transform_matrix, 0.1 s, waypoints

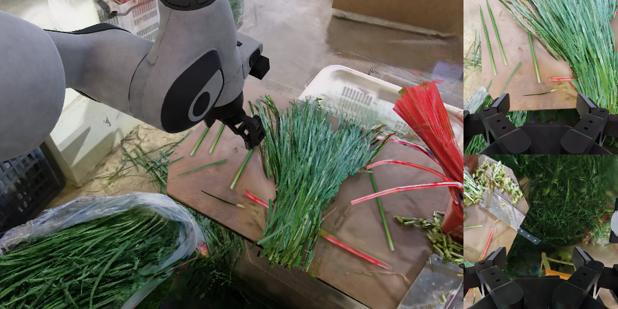R 332 -297 310, 2 -1 -100, -100 -2 -2, 85. L 649 73 218, 24 -10 -96, -48 -88 -3, 85. Camera 153 3 764, 63 9 -77, 13 -99 0
right matrix: 0.018 -1.000 0.016 0.332 -1.000 -0.019 -0.013 -0.297 0.013 -0.016 -1.000 0.310; gripper: 0.085
left matrix: 0.845 -0.477 0.242 0.649 -0.466 -0.879 -0.104 0.073 0.262 -0.025 -0.965 0.218; gripper: 0.085

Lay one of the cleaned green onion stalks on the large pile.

left matrix: 0.899 -0.335 0.281 0.694 -0.323 -0.942 -0.091 0.039 0.295 -0.009 -0.956 0.190
